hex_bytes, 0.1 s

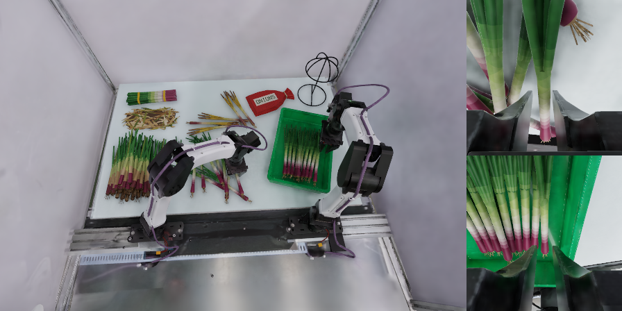R 363 860 468, 3 99 11, 97 0 -24, 19. L 3 933 389, -5 99 15, 97 2 24, 25. Camera 963, -1 89 45, 100 1 0

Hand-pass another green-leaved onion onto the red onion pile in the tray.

800800800800800800C7280180D7E87F8817801DE8
